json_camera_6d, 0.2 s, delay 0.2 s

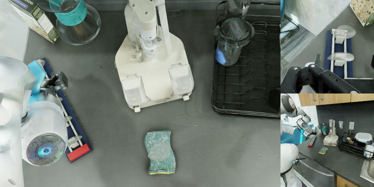R -275 -25 883, -31 -38 87, 83 -56 6, 88. Camera 888, -10 -31 -95
{"arm": {"position": [-0.275, -0.025, 0.883], "rotation": [-0.463, -0.742, -0.486, 0.829, -0.556, 0.058], "gripper": 0.088}}

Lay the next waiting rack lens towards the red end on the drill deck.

{"arm": {"position": [-0.278, -0.027, 0.920], "rotation": [-0.406, -0.771, -0.491, 0.864, -0.499, 0.069], "gripper": 0.088}}
